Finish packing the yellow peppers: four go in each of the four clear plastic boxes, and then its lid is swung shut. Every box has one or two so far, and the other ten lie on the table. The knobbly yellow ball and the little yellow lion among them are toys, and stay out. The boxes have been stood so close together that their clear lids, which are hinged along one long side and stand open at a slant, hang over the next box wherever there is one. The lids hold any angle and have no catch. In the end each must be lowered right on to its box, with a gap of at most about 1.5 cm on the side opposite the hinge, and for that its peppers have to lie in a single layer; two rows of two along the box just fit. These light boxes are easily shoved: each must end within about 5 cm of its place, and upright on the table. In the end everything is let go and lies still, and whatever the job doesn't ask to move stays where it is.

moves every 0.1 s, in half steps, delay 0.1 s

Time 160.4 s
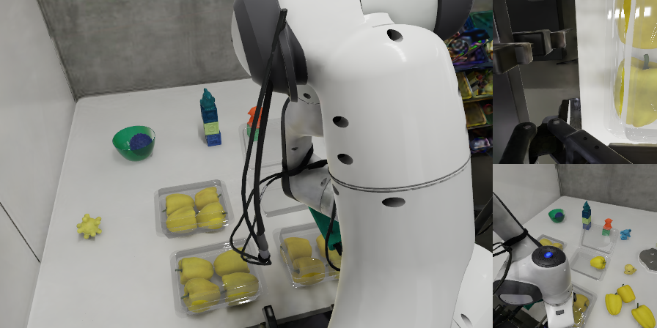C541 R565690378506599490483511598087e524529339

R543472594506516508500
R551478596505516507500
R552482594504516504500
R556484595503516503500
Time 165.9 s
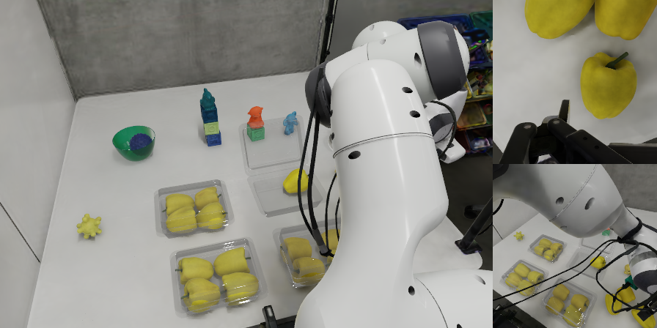C541 R617692438499600499524501597087e547562368

R509590514
R515580519
R514566524504502498500
R514558524506502500500
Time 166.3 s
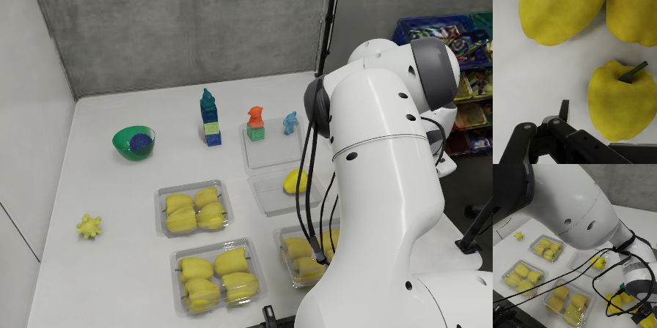C541 R617703436500600497525503597087e548568371

R512544525506502500500
R511534524506502500500
R509526519506502500460
R509522519506502500460
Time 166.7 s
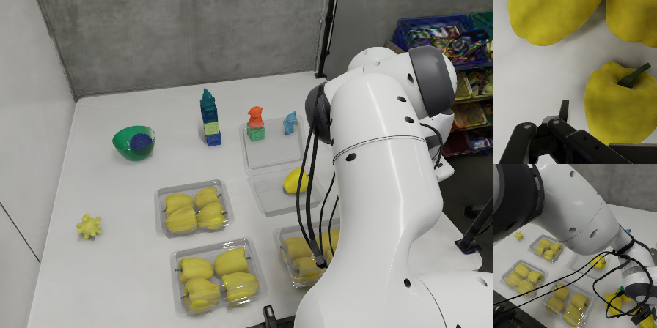C541 R617706437500600498525502597084e549571371

R506520520506502500460
R508522518506502500460
R508520515504502501468
R506520511503500500471
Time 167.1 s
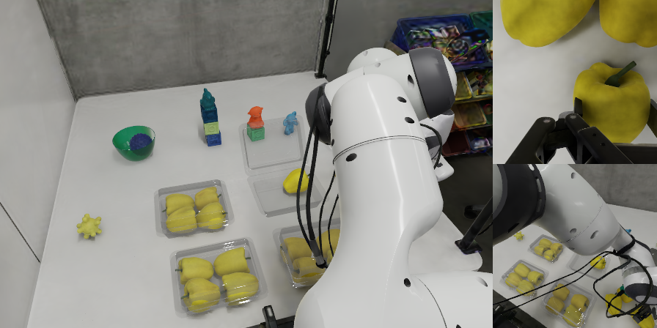C541 R617706439500600499526501597063e549571371

R505520507503500500471
R503522506500500500472
R504522504
R504522504
R503522503
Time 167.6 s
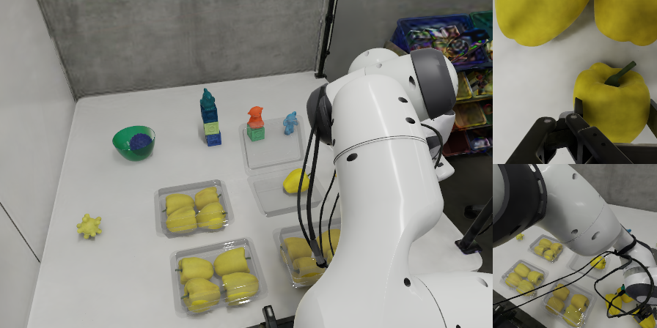C541 R618706439500600500526500596063e549572371

R501522501
R501496501500498500490
R501472501500496500490
R490430502500488500490
R479388502500480500490
R446360499499474501490
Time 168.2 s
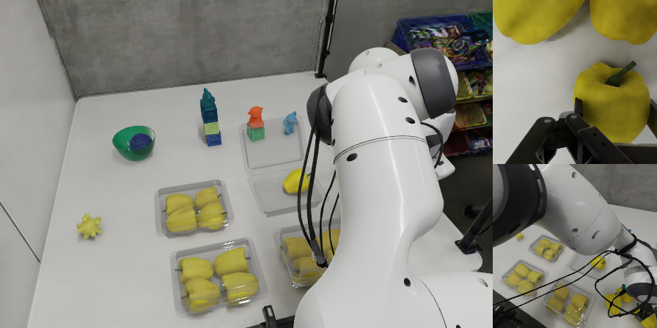C541 R619702441502600501523498597063e548569371

R410350491497472503490
R417386478495478506490
R408418470495480506490
R411442464493482505490
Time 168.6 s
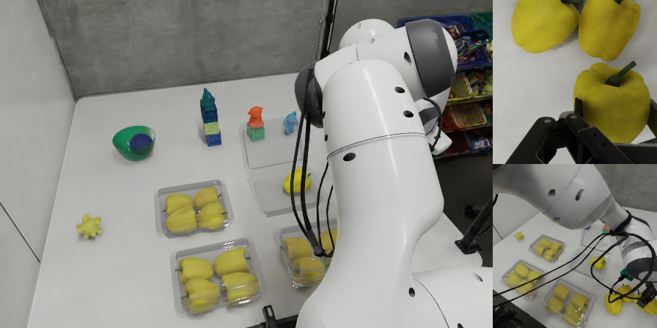C541 R609685446502600503513497599063e542559367

R409452465493480505490
R431460466493484502490
R427464470494484503490
R421466473496484502490
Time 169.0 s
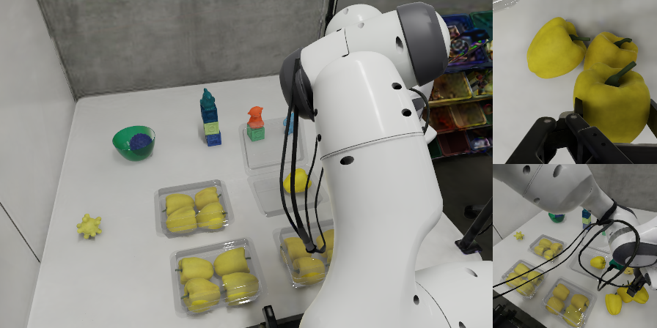C541 R597681445501600502506498600063e536553364

R411468475496482502490
R431470477496484502490
R427476479497484500490
R427480479497484500490
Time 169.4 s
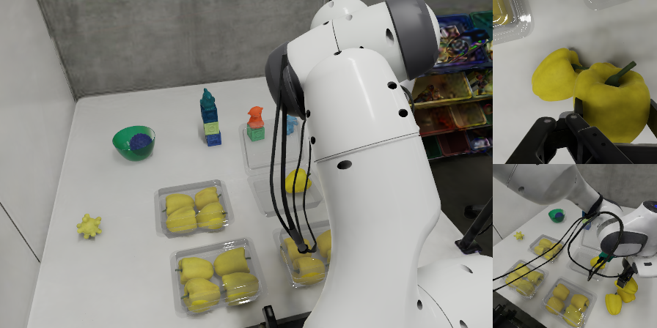C541 R585679446500600501499499600063e531550361

R417484481497482500490
R434486480497486500490
R427490482499484499490
R423494483499484499490
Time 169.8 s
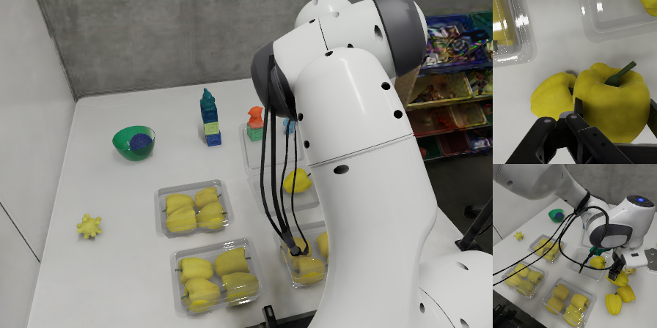C541 R574679447500600501492499600063e526549359

R413496485499482499490
R431494483497486500490
R430496484497486500490
R431498486499488501490
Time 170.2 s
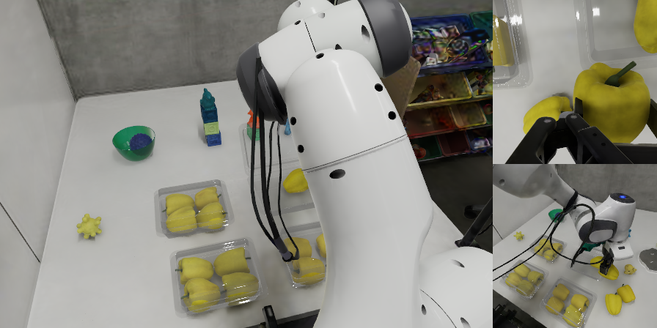C541 R562681447500600501484499599063e522549358

R431502486500488500490
R437500486499488499490
R446502485499490499490
R457502485499492499490
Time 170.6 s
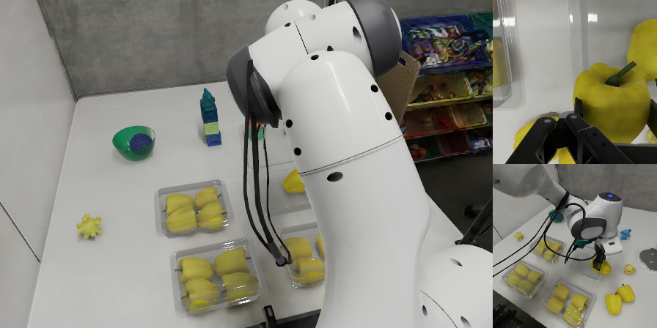C541 R552683448499600501478499598063e519549357

R468504484499494499490
R477504484497494497490
R482502487
R485502486
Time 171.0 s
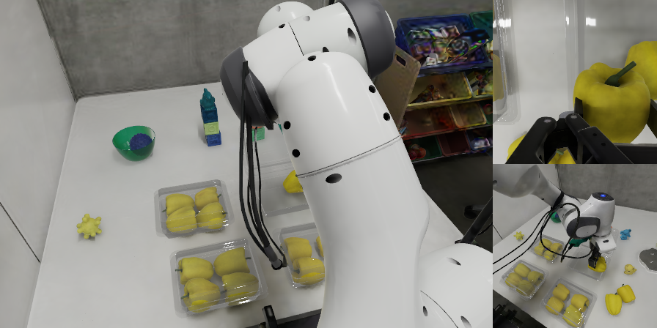C541 R547684448499600501475499597063e517550357

R487504488498496496490
R487504491
R487506491498496496490
R493502490
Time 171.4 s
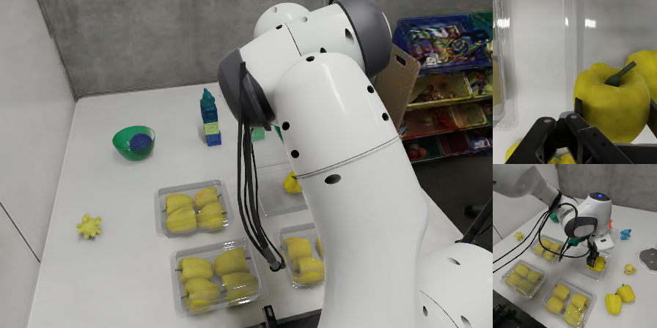C541 R544685448498600501474499596063e516550357

R498500490
R502498491
R504498490
R505498491
R504498490
R502498491
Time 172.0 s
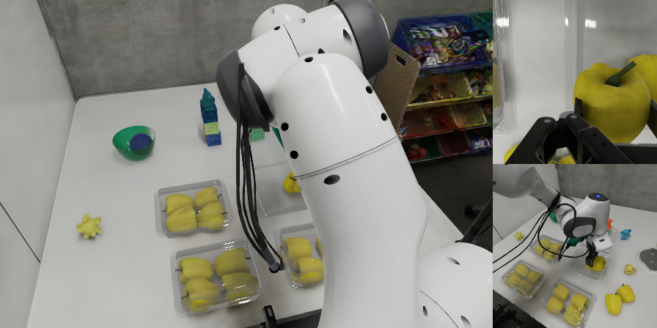C541 R543685447499600501473499596063e516550356

R502498491
R501496493
R503496494
R503494497
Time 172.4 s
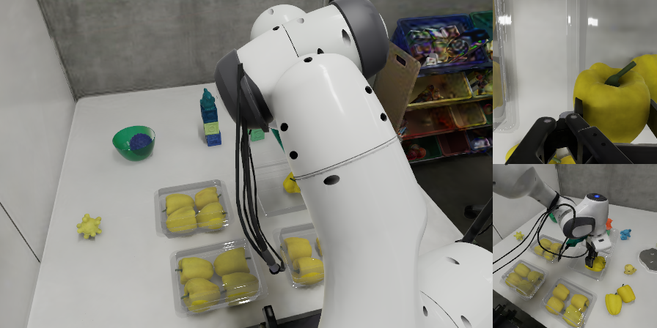C541 R543686447500600500473500596063e516550356

R501494499
R501494499
R499496499
R497496497
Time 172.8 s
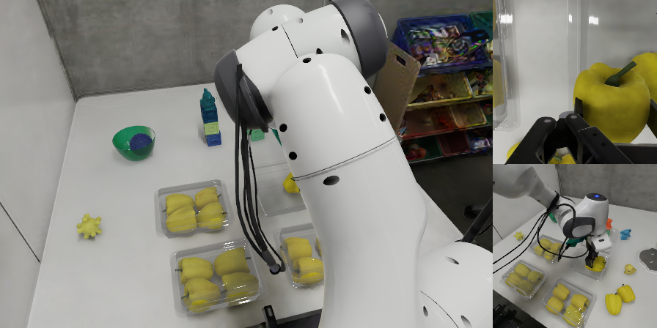C541 R544685447501600500473500596063e515550356

R497496497
R497496497
hold
hold
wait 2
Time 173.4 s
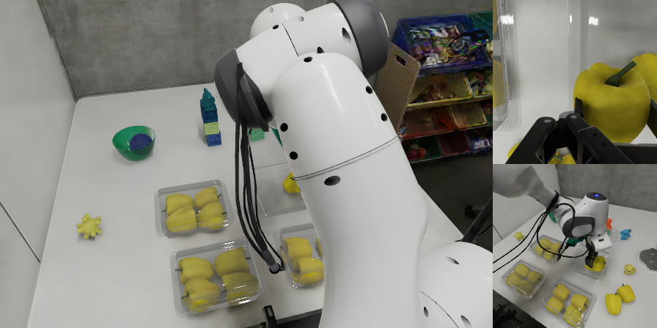C541 R544685446500600500473500596063e515550356

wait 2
R499520504500496500490
R499538507
R499564510500494500490
R502588513500494500490
R505590518501494501490
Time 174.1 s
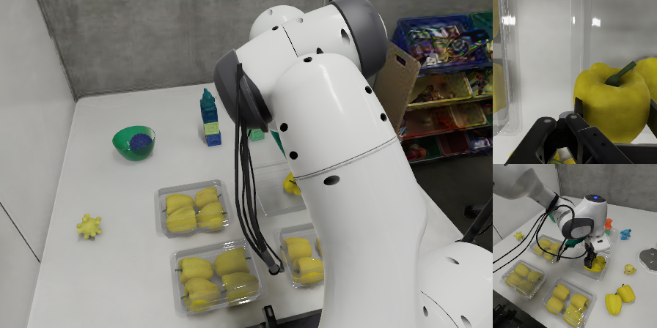C541 R543689445501600499472501596063e515552357

R507584522
R505570527504496501490
R504558528504496501490
R500542527506496503490
